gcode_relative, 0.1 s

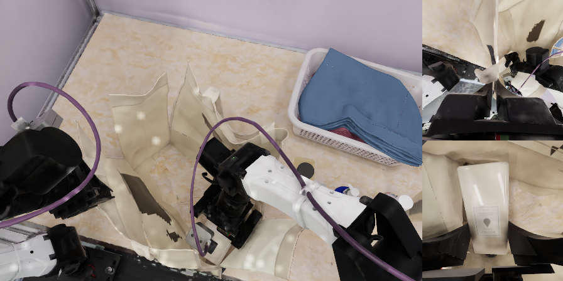R 174 -12 43, -33 12 -94, 38 92 -1, 77. L 111 204 262, 52 -17 -84, 50 -73 46, 6. Camera -11 -4 801, 44 9 -89, 24 -97 2

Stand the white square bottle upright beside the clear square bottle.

T1 G91 G1 X1.3 Y2.3 Z5.4 A0.2 B-0.9 C0.4 S36.6
T2 G91 G1 X0.4 Y0.3 Z0.0 A0.0 B0.0 C0.0 S0.0
